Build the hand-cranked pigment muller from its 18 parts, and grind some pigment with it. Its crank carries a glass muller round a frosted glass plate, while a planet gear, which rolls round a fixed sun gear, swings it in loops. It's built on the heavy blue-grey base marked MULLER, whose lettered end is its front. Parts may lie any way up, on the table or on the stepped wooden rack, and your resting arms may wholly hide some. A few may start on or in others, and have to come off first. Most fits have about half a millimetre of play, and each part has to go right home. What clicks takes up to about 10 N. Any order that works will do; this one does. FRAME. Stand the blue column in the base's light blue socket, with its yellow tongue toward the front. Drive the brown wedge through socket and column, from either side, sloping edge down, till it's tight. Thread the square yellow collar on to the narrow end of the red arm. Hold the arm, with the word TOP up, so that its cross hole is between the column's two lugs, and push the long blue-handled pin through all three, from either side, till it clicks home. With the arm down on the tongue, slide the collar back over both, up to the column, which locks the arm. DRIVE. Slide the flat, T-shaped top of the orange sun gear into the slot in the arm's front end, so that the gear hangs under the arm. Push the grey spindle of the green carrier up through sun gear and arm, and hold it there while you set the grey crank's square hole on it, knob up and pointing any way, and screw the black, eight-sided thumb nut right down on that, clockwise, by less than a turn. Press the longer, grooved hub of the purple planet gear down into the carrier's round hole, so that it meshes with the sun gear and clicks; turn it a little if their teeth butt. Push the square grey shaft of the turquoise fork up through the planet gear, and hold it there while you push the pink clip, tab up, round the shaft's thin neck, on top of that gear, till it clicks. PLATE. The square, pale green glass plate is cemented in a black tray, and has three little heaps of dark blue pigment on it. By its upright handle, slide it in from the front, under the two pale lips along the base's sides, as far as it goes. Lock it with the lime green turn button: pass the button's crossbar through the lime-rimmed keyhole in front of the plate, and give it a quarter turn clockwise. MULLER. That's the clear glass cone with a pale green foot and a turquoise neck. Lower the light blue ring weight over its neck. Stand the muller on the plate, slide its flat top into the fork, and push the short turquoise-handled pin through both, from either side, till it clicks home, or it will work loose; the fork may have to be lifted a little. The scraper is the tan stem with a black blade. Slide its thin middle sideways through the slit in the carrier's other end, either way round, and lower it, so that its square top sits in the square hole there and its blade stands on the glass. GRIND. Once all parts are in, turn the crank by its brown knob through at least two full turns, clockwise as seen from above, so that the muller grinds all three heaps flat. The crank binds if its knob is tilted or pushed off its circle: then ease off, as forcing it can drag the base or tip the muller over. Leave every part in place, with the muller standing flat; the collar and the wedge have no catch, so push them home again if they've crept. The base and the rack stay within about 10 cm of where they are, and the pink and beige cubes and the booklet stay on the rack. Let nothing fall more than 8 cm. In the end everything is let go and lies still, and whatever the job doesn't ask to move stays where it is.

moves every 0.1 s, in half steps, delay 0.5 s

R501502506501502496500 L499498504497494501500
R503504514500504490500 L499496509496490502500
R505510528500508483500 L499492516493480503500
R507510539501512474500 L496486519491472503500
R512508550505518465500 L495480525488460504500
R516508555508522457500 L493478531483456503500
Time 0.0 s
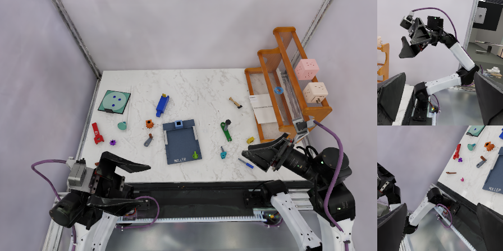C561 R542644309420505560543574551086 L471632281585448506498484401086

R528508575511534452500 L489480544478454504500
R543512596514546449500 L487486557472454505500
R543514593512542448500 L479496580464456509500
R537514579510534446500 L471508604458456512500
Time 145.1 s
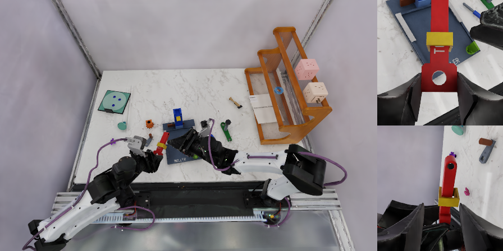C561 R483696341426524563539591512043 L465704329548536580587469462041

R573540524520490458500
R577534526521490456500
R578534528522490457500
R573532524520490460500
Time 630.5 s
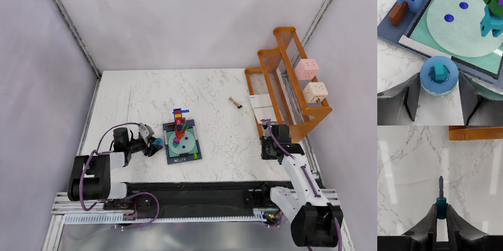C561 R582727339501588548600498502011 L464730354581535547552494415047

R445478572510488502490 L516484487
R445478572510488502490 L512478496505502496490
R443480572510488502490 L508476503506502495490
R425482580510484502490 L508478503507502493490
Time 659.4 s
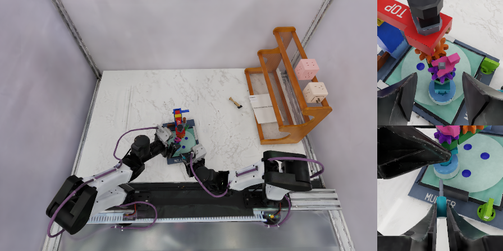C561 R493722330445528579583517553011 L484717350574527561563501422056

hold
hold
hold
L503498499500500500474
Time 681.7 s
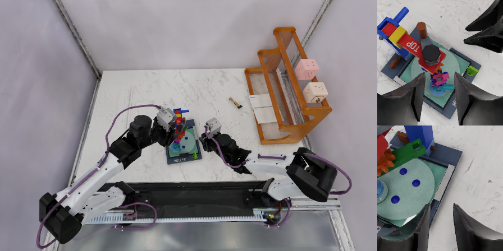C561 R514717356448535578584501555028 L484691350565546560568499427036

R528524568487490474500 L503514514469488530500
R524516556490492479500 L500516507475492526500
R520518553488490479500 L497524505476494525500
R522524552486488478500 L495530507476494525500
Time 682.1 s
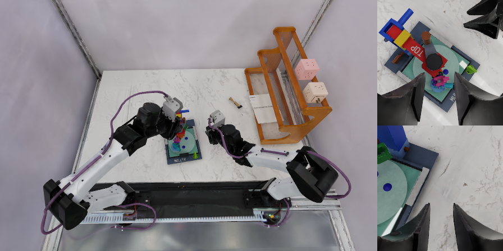C561 R522717365453539579584495553028 L486686353558557558572497430036

R531526570484488477500 L504528519476494527500
R527524555488492479500 L500528514480494522500
R527524553488490479500 L496532509482496522500
R525526552486488478500 L492534504484496520500
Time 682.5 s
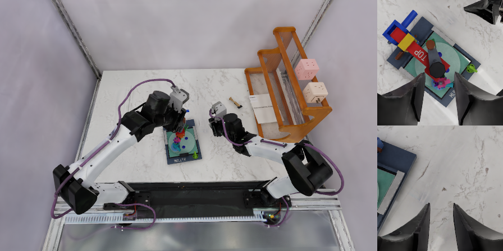C561 R528718375457547577584490553028 L489684357551567554574497433036

R531526570484490477500 L497530515485496519500
R529522557486492481500 L495528511487496518500
R530524552485492480500 L491530506487496518500
R530528552483490479500 L487528501489498516500
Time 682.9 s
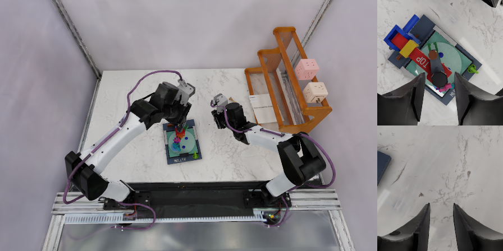C561 R534721385462555575584485553028 L492685362546574550576497435036

R535528568482490477500 L488522504490498515500
R533528554485492483500 L487524501491498513500
R536530550484492481500 L486524495491498513500
R535532548482492480500 L484522491492498512500
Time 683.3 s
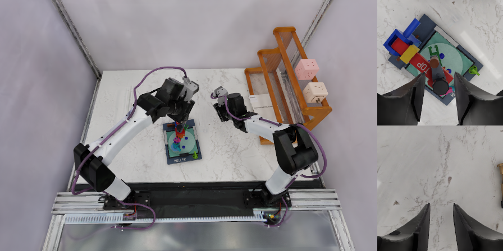C561 R539722394467561572582481554028 L494687365543577547576498435036

R532530559482492480500 L484520491494498513500
R537530559482494480500 L483520493495498511500
R537532545482494480500 L483520493495498511500
R531530536483494483500 L486518495493498510500
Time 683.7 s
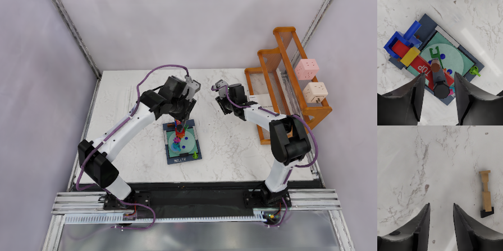C561 R545724404473568568581477555028 L495687366541579546576498435036

R523528523486494485500 L489516495494500508500
R521526519486494488500 L495512497497500505500
R520524516488496489500 L497502498
R520522521490496490500
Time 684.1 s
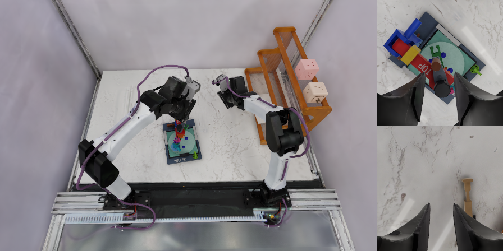C561 R549726414478573564578474557028 L494687366540580546577498436036

R519522518491496492500
R516522516491496492500
R516522516491496492500
R515522517491496492500
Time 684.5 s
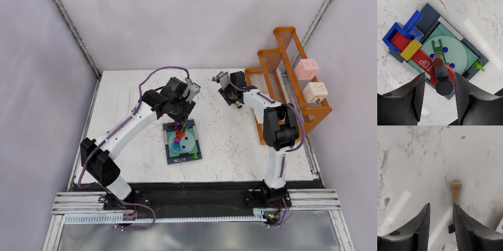C561 R552727418480577561576473559028 L492690365536582543577499436036

R516520516493498493500
R513520509493498493500
R511520505495498494500
R507518505495496497500
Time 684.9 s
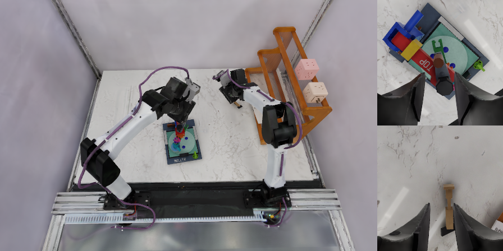C561 R554728420482578559576472559028 L492690366536582543577499436036

R505518506495496497500
R504518505495496497500
R504518505495496497500
R505516503
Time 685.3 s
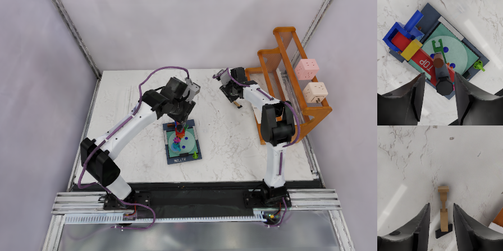C561 R555728422484579559575471559028 L492690366536582543577499436036

R504510501
hold
R499496502
R496496502
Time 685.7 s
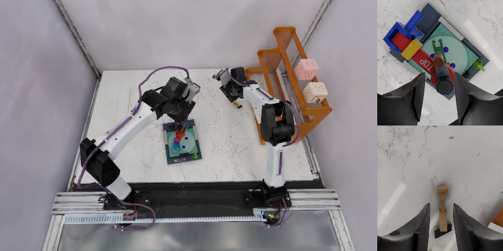C561 R555729422484580558574471560028 L492689365537582544577500436036

R497498501
hold
hold
hold
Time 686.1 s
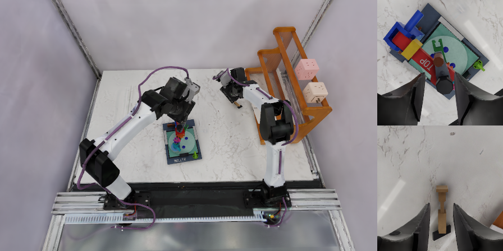C561 R556730422485581556573471561028 L492689365537582544577500436036

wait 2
R495506507 L502510501
R495514511502502501500 L502520504
R493522517 L504528505
R495528518 L506526509
R495524521 L508522510
R497514522 L508518513
R496504519505502503500 L508516510
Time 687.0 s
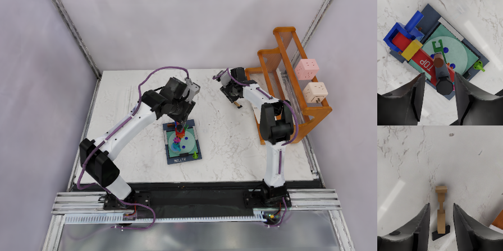C561 R556730423485581557574471561028 L492691365537582544577500436036

R496502519507502505500 L509516511
R496506519505502503500 L509518511
R494510520505502503500 L511522512
R493512517 L508522510
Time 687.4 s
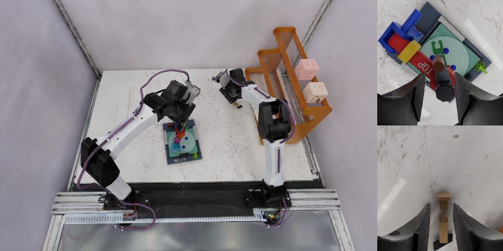C561 R556735424485582555573472562028 L493694366537582544577500436036

R494508513 L507522507
R495500511 L505520506
R495496511 L504520505
R495496511 L504520505
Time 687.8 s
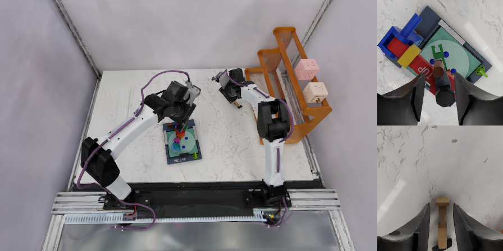C561 R556736426485582556574471561028 L494695367538581545577500436036

R496498509 L502520504
R497500505 L503518502
L502510501
hold
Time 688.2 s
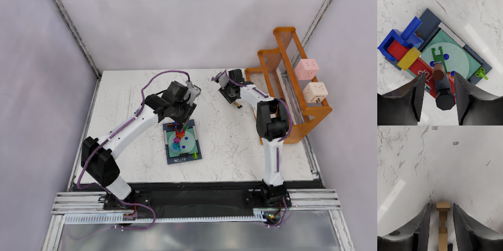C561 R555737426485582556574471561028 L494695367538581545577500436036

hold
hold
R501502498500500500472 L500498500500500500464
R501502498498500499472 L500498500500500500464
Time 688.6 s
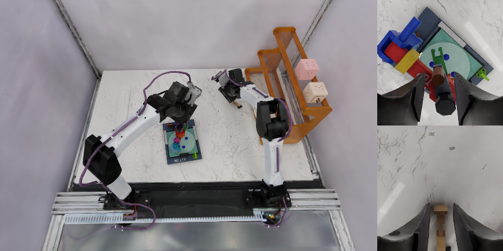C561 R555737427485581557574471561028 L494698368537582544577500436036

R501502498498500499482 L500498500500500500477
R499502497498500499486 L500498500500500500487
R501502498498500499486 L500498500500500500487
R501502498498500499486 L500498500500500500487
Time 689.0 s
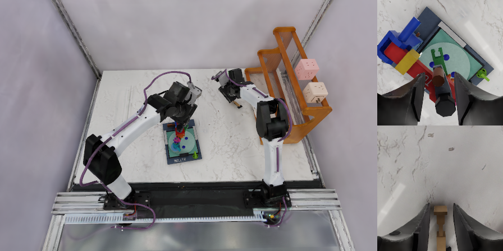C561 R555737427485580558574471560017 L494698368537582544577500436023

hold
R502502497
R501502496
R501502496
R501502496
R502502497
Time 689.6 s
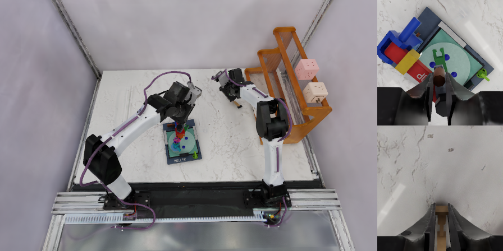C561 R555737428485580558575471560015 L494698368537582544577500436014

R502502497
R502502497
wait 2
R501486498 L504498498
R501468496 L508498496
R500456478 L514498490
R499444463 L517498485
R497446437504498501490 L522498479
R493446415506496502490 L524498475
